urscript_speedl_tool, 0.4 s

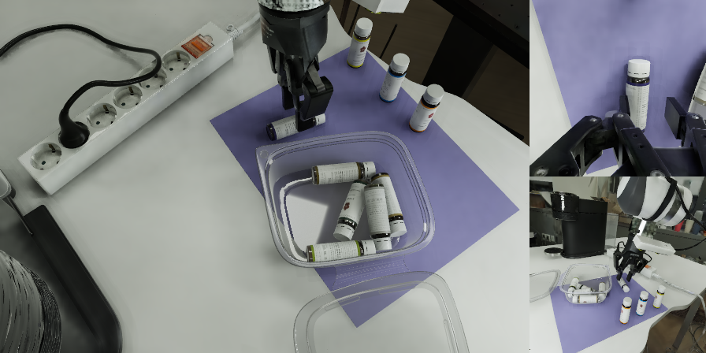R 44 512 356, 8 98 -20, 37 -21 -90, 39. Camera 555, 0 89 46, 100 0 0

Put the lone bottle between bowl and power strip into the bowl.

speedl(in_tool([0.002, -0.005, 0.029, 0.00, 0.00, 0.00]), a=5)
rq_move(142)
